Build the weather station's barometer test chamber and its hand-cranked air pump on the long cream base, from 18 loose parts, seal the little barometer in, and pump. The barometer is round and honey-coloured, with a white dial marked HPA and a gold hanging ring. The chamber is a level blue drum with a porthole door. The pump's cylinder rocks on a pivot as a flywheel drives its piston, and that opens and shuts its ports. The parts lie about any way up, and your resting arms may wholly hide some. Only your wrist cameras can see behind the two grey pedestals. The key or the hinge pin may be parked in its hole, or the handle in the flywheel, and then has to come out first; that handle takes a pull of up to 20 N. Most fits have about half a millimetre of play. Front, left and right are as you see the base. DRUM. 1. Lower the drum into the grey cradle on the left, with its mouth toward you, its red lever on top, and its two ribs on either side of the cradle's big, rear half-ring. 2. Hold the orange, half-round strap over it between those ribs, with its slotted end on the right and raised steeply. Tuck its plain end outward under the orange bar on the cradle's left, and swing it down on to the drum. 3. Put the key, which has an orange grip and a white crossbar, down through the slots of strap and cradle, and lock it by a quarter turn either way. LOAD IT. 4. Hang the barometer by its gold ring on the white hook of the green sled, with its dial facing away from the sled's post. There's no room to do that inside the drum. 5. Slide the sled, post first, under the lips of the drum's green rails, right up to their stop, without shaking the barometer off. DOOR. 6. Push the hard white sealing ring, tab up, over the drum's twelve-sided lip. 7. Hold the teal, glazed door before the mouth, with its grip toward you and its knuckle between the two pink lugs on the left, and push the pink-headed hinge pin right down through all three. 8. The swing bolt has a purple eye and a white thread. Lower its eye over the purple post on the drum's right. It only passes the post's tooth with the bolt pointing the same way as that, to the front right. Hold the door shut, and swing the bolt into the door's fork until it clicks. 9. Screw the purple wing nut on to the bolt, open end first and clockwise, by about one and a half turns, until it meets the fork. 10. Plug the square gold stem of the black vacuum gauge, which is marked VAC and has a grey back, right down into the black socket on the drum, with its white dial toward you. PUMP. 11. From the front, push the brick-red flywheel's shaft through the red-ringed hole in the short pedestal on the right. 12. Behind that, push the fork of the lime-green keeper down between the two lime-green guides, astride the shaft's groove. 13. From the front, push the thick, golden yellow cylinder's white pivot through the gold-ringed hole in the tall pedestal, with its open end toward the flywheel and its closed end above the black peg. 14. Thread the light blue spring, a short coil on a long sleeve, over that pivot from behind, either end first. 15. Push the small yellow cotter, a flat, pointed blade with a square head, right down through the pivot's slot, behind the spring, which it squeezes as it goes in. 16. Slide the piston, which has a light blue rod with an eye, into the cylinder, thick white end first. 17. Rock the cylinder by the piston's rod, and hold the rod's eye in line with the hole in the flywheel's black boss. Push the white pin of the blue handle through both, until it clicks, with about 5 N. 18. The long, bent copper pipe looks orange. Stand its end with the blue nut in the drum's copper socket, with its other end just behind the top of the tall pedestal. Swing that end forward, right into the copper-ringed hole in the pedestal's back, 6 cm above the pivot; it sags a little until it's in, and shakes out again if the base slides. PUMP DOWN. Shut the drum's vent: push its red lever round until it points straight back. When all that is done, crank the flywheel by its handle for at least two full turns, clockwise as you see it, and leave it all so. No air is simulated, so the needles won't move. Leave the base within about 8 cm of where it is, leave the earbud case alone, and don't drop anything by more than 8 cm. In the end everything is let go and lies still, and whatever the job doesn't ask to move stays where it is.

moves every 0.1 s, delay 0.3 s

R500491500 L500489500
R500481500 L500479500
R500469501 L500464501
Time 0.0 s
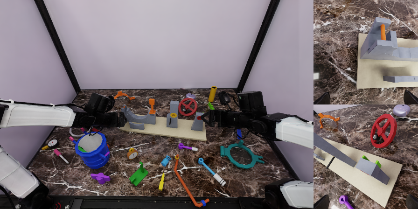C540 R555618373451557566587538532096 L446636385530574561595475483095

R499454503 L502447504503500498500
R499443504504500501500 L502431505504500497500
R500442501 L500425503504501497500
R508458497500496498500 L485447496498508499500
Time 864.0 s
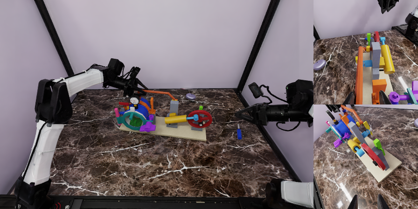C540 R574600360425547547565539565025 L484603403594527479477503403033

L486503507501499500500
L489505506
L492504506
L494504505
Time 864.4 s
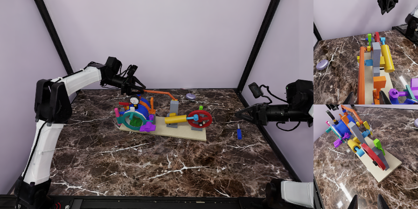C540 R574600360425547547565539565025 L481601404594527479477504403033

L495505504
L495505504
L495505504
L495504504
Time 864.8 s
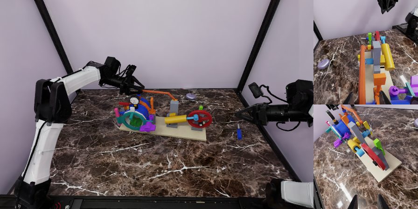C540 R574600360425547547565539565025 L480601405594528480477506403033

L496504503
L498501502
hold
L501498499
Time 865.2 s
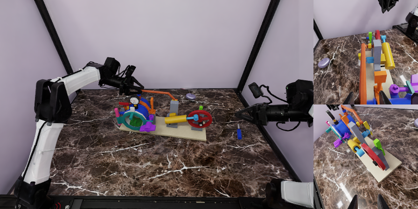C540 R574600360425547547565539565025 L479603406594528480478504403033

hold
hold
hold
L499482491493498502500
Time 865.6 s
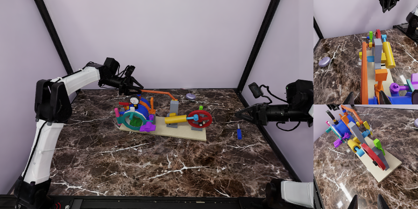C540 R574600360425547547565539565025 L479603406594527480478504402033

L498464483486496504500
L494446474480493506500
L490429467478491507500
L491435471484492506500
L488436471484491507500
L486446472481490509500
L485456470475488511500
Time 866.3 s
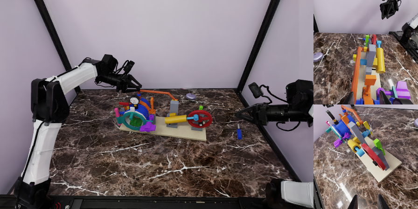C540 R574600360425547547565539565025 L477591400594527479483484403033

L485459468474487512500
L485461467474486512500
L485462469475486512500
L486467473475485512500
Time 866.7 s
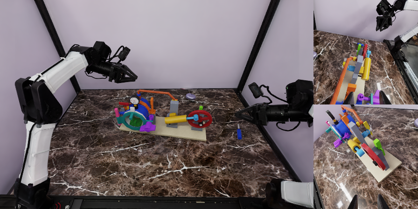C540 R574600360425547547565539565025 L473577392594529480492462408033

L487473476475485512500
L487481478474484512500
L488483480474484511500
L488484482475484511500
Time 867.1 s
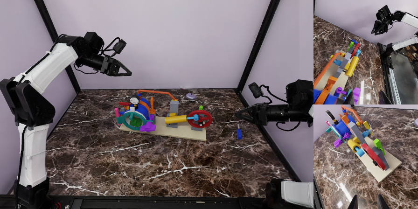C540 R574600360425547547565539565025 L470569386593532482503444417033

L489485483476484510500
L489488485476483510466
L489489486476483510466
L489489487477482510482
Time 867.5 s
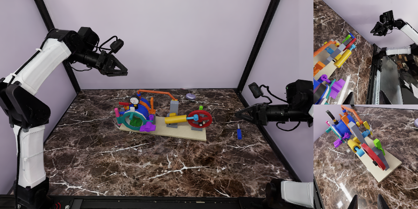C540 R574600360425547547565539565025 L468566382592535484517426435033

L489493488476482510500
L490495491476482510500
L490496491476482510500
L490497492476481510500
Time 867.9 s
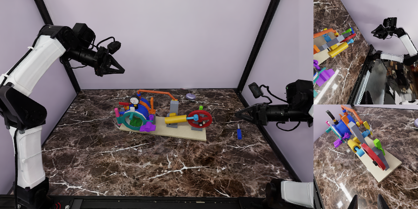C540 R574600360425547547565539565025 L466563379591539487530415456000

L490495493477481509500
L489493493479481509500
L489493493479481508500
L489494494480480508500
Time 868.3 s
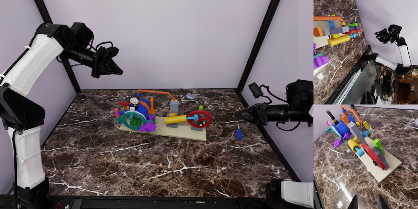C540 R574600360425547547565539565025 L465564378590543490542410487000

L489494494480480508500
L489496495479479508500
L490500497478479508500
L490505499478479509500
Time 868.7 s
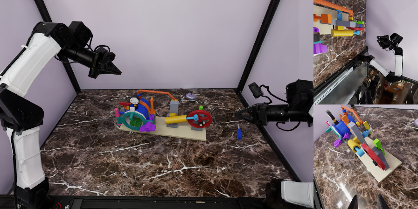C540 R574600360425547547565539565025 L463564377589546493546412509000

L490507500477479509500
L490509500477479509500
L490510501477479508500
L490513502477479508500
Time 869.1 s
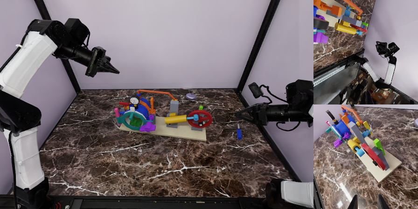C540 R574600360425547547565539565025 L462564377587549496547418534000

L490514503477478508500
L491515505479478508500
L491516508480478508500
L492519511481478508500
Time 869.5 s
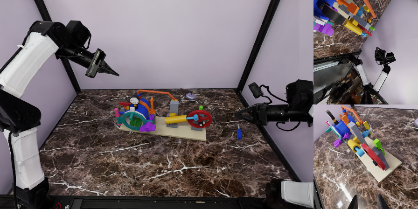C540 R574600360425547547565539565025 L461568378585553497544433559000

L492522514482478507500
L493529516481478508500
L493534518482478508500
L493537518483478508500
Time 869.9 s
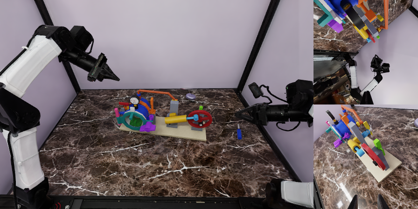C540 R574600360425547547565539565025 L461574379582558497537451579000

L493542519483478508500
L493529516489482507500
L492525515492484507500
L492524514493485506500
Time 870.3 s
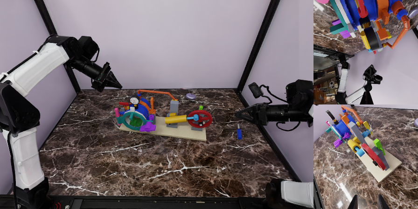C540 R574600360425547547565539565025 L461587382578562496526474593000

L492530512491485507500
L492526510493487506500
L492520510495488506500
L492518509497490506500
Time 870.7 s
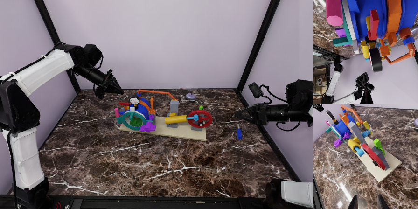C540 R574600360425547547565539565025 L461594384576565496517486598000

L491518507497490506500
L491517507497491506500
L491516506497491506500
L492513506498492505500
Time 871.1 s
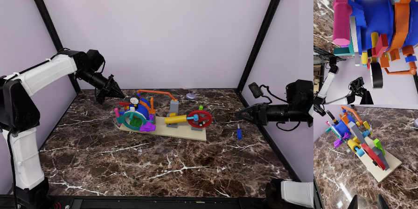C540 R574600360425547547565539565025 L461599386575566497511492599000

L492515506498492506500
L492515505498492506500
L492512505499493506500
L492510505500494505500
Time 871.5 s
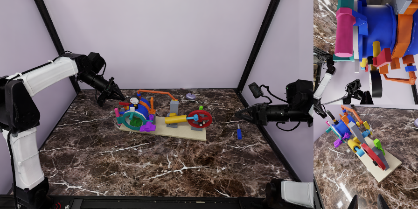C540 R574600360425547547565539565025 L460602386575567497508496600000

L492508504500495505500
L492507504501495505500
L492507503500495505500
L492507503500495505500
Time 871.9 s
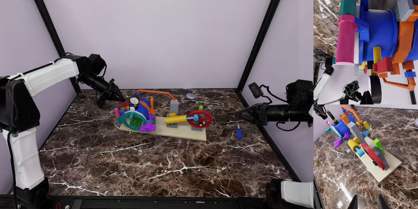C540 R574600360425547547565539565025 L460603386574567498506497600000

L493505503501496504500
L495500503502497503500
L497497501
L499494500
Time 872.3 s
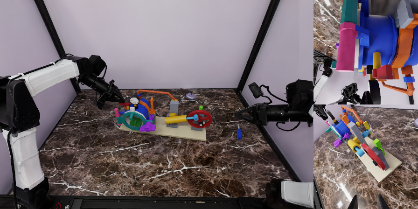C540 R574600360425547547565539565025 L459606387572569498503499600000

L500494499
L501497499
hold
hold
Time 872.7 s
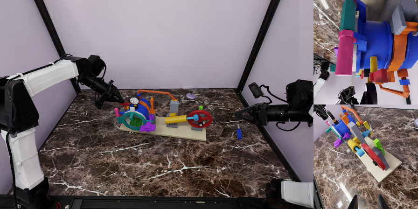C540 R574600360425547547565539565025 L458605387571571501501497600000

hold
L501504500
L500507500
L500510500
L500511500
L500511501
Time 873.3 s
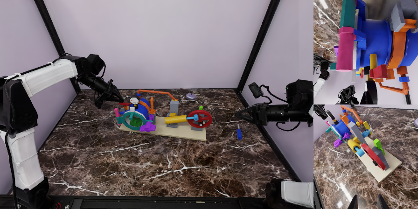C540 R574600360425547547565539565025 L458605387571571502501497600000

L500510501
L500510501
L500509501
L499505505
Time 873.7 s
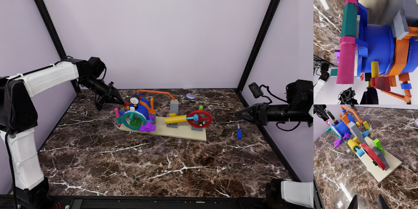C540 R574600360425547547565539565025 L458609387571571501501498600000

L499502508
L493500507500501499500
L489500506498501499500
L485500508
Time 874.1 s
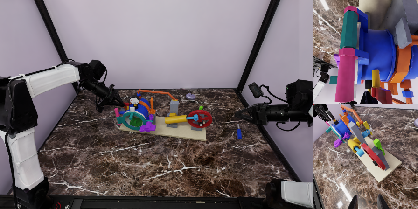C540 R574600360425547547565539565025 L458611387570571501501498600000

L485501508499502499500
L491504508499503499500
L499506508498504499500
L506505508498504498500
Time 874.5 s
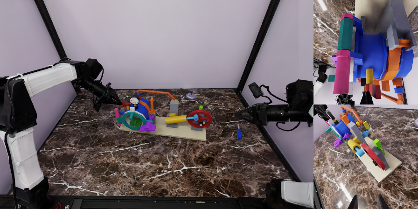C540 R574600360425547547565539565025 L453610390570571504498497600000

L509504509498504498500
L510505509499504498500
L511504509499504498500
L512504509499504498500
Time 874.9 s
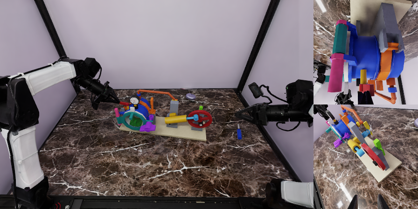C540 R574600360425547547565539565025 L452610393570571503499497600000

L513504508499504498500
L514505508499503498500
L514505507498503498500
L516506505498503498500
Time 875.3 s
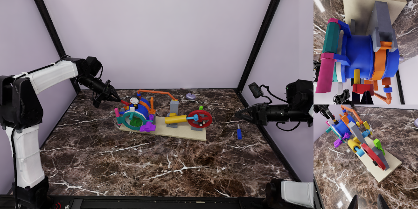C540 R574600360425547547565539565025 L453610396570571504499495600000

L519506505498503499500
L519507503497503499500
L520507504497503499500
L519508504496503499500
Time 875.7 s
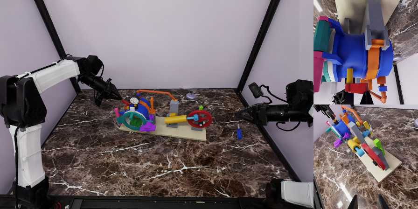C540 R574600360425547547565539565025 L454610398570571505499494600000

L519509502496503499500
L519509500496503499500
L516509497495502499500
L515509497495502500500
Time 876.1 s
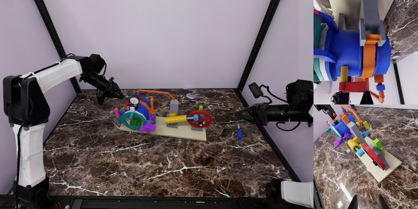C540 R574600360425547547565539565025 L457609400571570505499493600000

L513509498496502500500
L512509498496502500500
L511509497496503500500
L511510497496503500500
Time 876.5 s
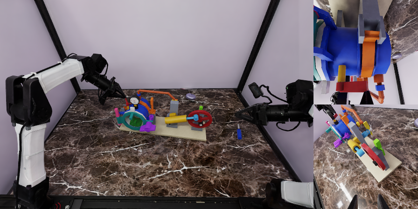C540 R574600360425547547565539565025 L458609400571570505499494600000

L509509497496502500500
L505508496496502500500
L502506495496501500500
L501503496
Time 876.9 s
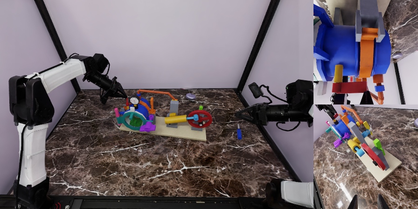C540 R574600360425547547565539565025 L460610401571570504500494600000

L500498499
L500494500
L500494500
L500494500
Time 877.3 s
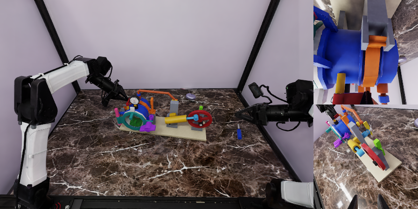C540 R574600360425547547565539565025 L461613399570571500501499600000

L500494500
L500494500
L500495500
L500495500
L500495500
L500495500
L499495501
L495496501
L491497501501499500500
L492493499500499500500
L494489497499500500500
L494487497
L494484498
L494483501
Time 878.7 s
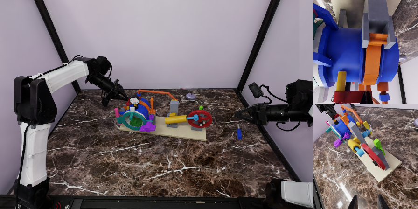C540 R574600360425547547565539565025 L461612399571570500501499600000

L494485502501499501500
L494487504
L494492505501499502500
L494496505
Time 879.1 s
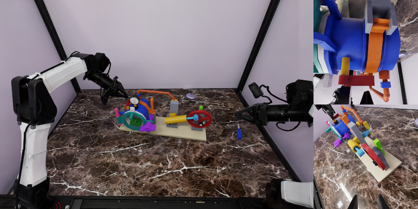C540 R574600360425547547565539565025 L461605398573569500502498600000

L494503504499499503500
L493510503497499503500
L494510504498499503500
L494511505498499503500
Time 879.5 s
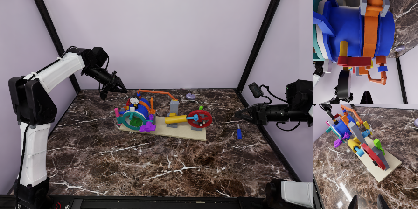C540 R574600360425547547565539565025 L461600398573568502502496600000

L494510506499499503500
L494511506499499503500
L495512505499499503500
L496511504499500503500
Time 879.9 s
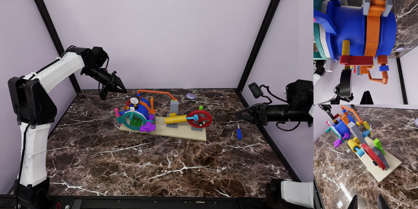C540 R574600360425547547565539565025 L461600398573568501502496600000

L497508503
L498504502
L498501501
hold
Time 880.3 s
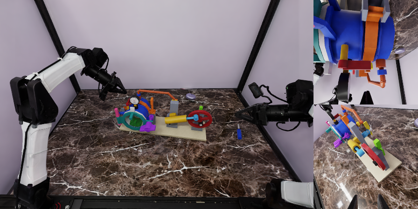C540 R574600360425547547565539565025 L460603399572569500502498600000

L499498500
L500498500
L500497500
L500497500
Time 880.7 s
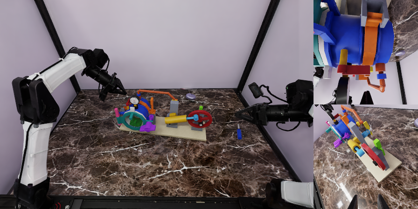C540 R574600360425547547565539565025 L460603400571570500502498600000

L500497500
L500498499
hold
hold
R502503505497502496500 L493495498506504499500
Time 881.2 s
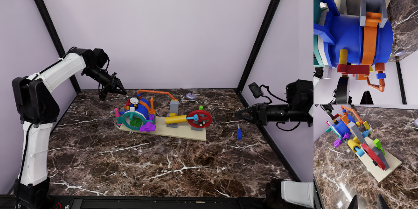C540 R574600360425547547565539565025 L460603400571570501502497600000

R504505510495505492500 L485492497512508497500
R508519515494508487500 L480489495517512497500
R511529519494511484500 L479485493520514496500
R511530519496511484500 L487481493520513495500
R514538520496514484500 L491481491520514494500
R516543522497516483500 L491483490521515493500
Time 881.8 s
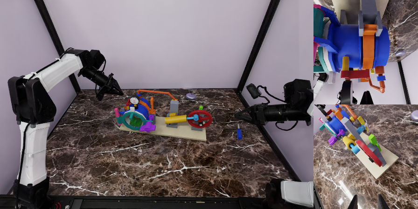C540 R575605362433557548572536559025 L452603400571571503509486599000

R516536520498515485500 L493485492518513494500
R518535523500517485520 L489485492521514494500
R521534526503520484520 L489484491523515494500
R522537526504523484513 L487484488526517494500
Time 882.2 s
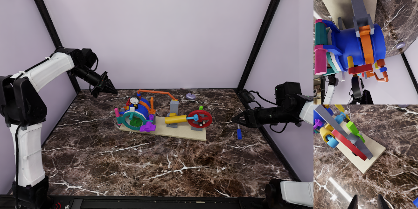C540 R578616365444567549581531550025 L448601397573568505518473595000

R523536525506526484500 L485483488528518494500
R526528526509528485500 L486482487529518494500
R527522526512529486500 L487484487530518495500
R528515525515530488500 L488486486530518495500
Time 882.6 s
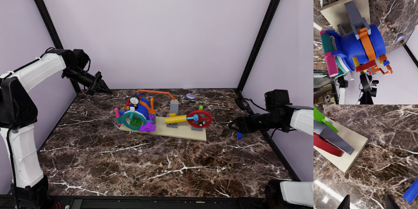C540 R581629368462575555591520536044 L442599395575566509528456585000

R527510524516530489500 L489487486530518496500
R527505520518530491500 L489488485531518496500
R526501518520530493500 L490489485531517497500
R527497514522530495500 L490490484531517497500
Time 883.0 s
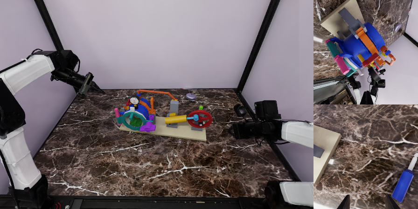C540 R587639370485575564599507515044 L436596391578562513538437568000

R526494511523530496500 L491490485531517498500
R526492508524529498500 L491491485532517498500
R525491505525528499500 L492493484532516498500
R521495505522523500500 L493494483532516499500
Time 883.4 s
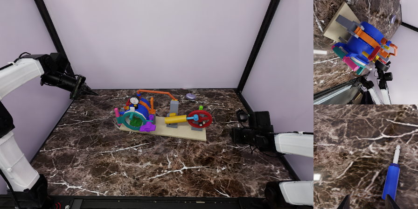C540 R592645370507567574600500490044 L430595386580558518547422542000

R517499506520518500500 L493493483532515499500
R512492509517513500500 L494493484532515500500
R509485510515509500500 L494495484532515500500
R506481509512507500500 L495497484532515501500
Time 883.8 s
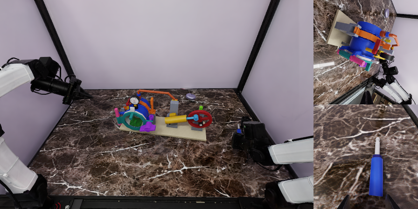C540 R596651368521561577597499475044 L426595382581555522551416520000

R505483507510505500500 L496498483532515501500
R505486505508505499500 L496498483532514502500
R504488504507504499500 L497498483533514502500
R504490503505504499500 L497499483533514502500
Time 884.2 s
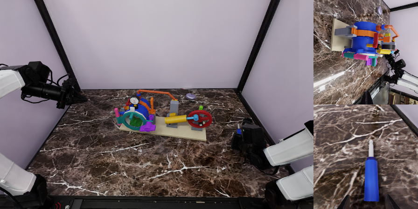C540 R597650370524555580596502470044 L422596377582551527555417493000

R503494501503502500500 L498500483533514503500
R502497500 L498502484532513503500
R501498500 L499502484531512504500
L501500489525510502500
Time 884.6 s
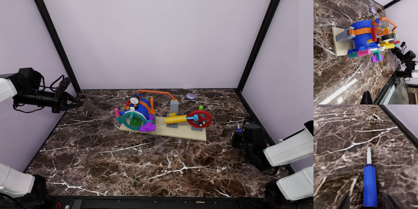C540 R598647371527551582595502467044 L418597371582548532557425466000

L502500490523510501500
L503500492521509501500
L502503491519508500500
L503501492516507500500
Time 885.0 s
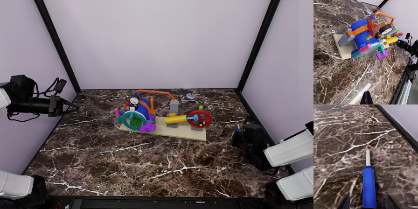C540 R598647371527550582594503467044 L417598367582545536558438446000

R499502499 L503499492516507500500
R499502499 L504501492516507500500
R498502499 L503503491516507500500
R498501500 L504502492514506499500
